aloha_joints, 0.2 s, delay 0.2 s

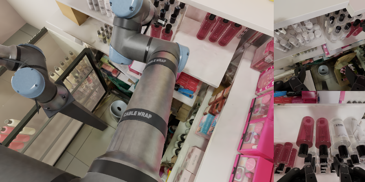R joints 121 -74 97 -157 -98 -172, 574 159 189, 65 24 -72, -35 94 0, 45. L joints 72 -126 113 -102 -82 -17, 371 365 302, 46 0 -89, 1 -100 1, 88. Camera 189 -182 645, 23 28 -93, 77 -64 0
[1.257, -2.205, 1.965, -1.781, -1.429, -0.300, 1.00, 2.113, -1.297, 1.700, -2.732, -1.702, -3.005, 0.51]

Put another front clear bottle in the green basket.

[1.257, -2.205, 1.965, -1.781, -1.429, -0.300, 1.00, 2.118, -1.317, 1.704, -2.717, -1.706, -3.002, 0.51]
